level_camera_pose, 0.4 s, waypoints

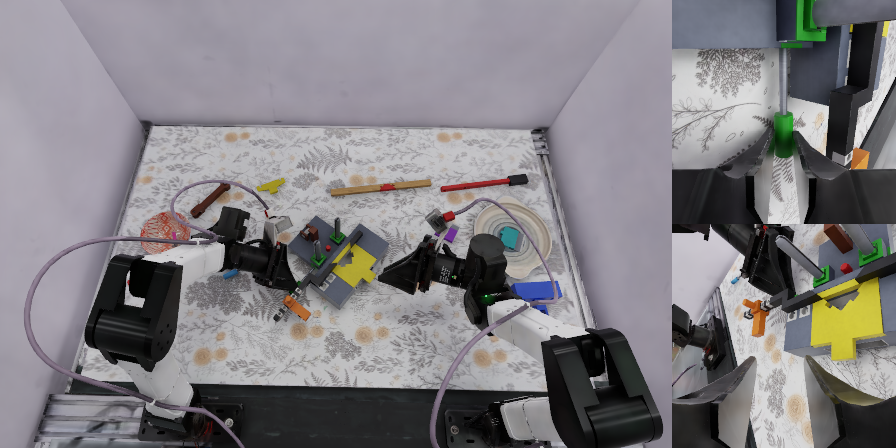R 102 772 287, -92 17 34, 36 71 61, 38. L -104 884 299, 80 60 3, 55 -71 -44, 15. Camera 909, 0 89 46, 100 0 0
R525693322408517534536571561038 L474721325580560503555429456015

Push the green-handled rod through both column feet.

L476721328580561504556430456000
